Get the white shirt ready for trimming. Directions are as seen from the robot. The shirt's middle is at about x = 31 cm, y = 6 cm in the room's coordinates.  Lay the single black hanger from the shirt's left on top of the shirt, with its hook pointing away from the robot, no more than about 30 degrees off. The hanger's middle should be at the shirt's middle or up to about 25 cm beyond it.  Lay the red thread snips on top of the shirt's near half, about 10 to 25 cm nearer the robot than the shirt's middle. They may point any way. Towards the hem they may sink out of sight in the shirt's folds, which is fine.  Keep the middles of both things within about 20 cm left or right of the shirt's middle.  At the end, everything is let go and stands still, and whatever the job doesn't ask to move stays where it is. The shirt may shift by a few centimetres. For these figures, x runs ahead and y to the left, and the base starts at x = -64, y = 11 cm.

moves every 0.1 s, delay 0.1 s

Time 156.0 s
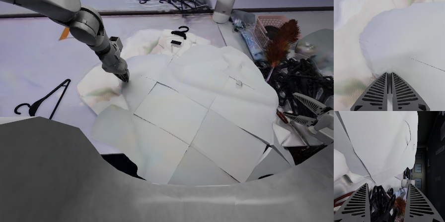C559 R645634341461536584485407533102e623568232 L446637379504596528599501484009e410493309 E500560

R500492518500499499500
R500494512e505494504 L500501500
R499496508e504495502
R502500503
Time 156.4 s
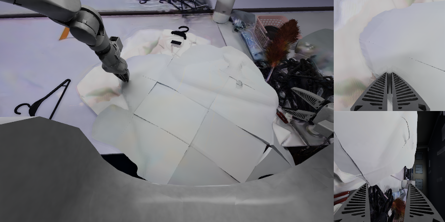C559 R645632346460537584485407534102e624567235 L446637379504596528599501484009e410493309 E500560

R501502501 L500500500
R500502501
R500502501
R500502501 L500501500
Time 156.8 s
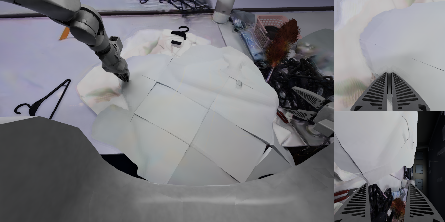C559 R645631346460537584484407534102e624567235 L446637379504596528599501484009e410493309 E500560

L500502500
L500502500
L500502500
L500503500
L500503500
L500503500
R500503501 L500502500
R500505501 L500501500
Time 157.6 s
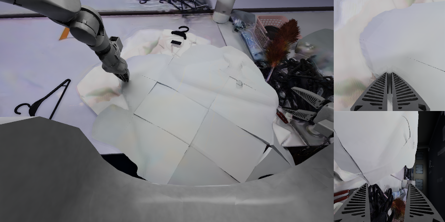C559 R645632346460538584484407534102e624567235 L446637379504596528599500484009e409493309 E500560

R501503503 L499500500
R502499505 L499499500
R502499506
R501500506
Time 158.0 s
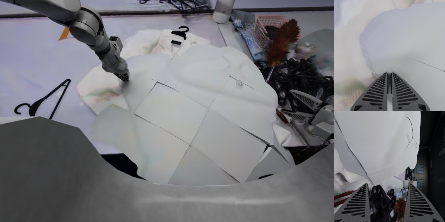C559 R645635345460538583484408535102e624567236 L446637379504596528599500484009e409493309 E500560

R501501505e501498502 L500501500
R501500505e502497501 L500502499
R502499504 L500502500
R502501504 L500502500
